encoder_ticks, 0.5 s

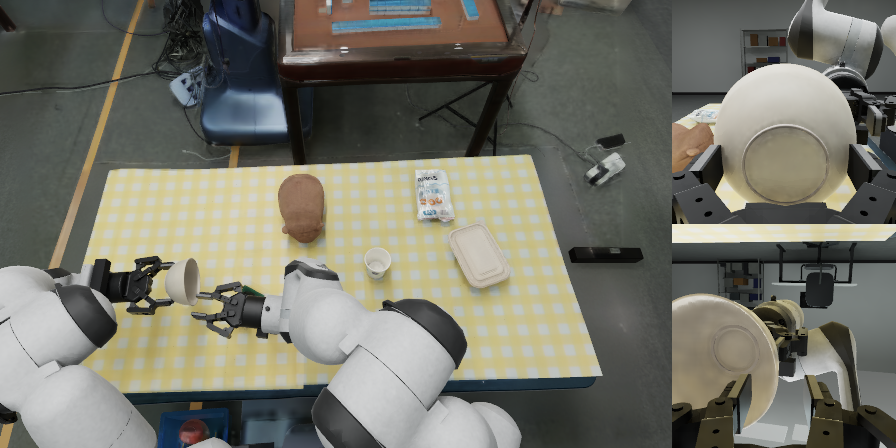R joints 48 21 -7 -138 141 105 -31, 374 262 189, 19 98 -1, -98 19 -1, 36. L joints 27 38 16 -110 -59 63 113, 438 341 183, 0 -100 0, -100 0 0, 81. Camera 79 -49 1147, 45 -2 -89, -7 -100 -1
2594,2291,1972,478,3654,3248,1698,36,2350,2483,2227,792,1375,2767,3336,81

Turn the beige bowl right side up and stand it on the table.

2606,2331,1989,535,3696,3270,1700,36,2350,2483,2227,792,1375,2767,3336,42
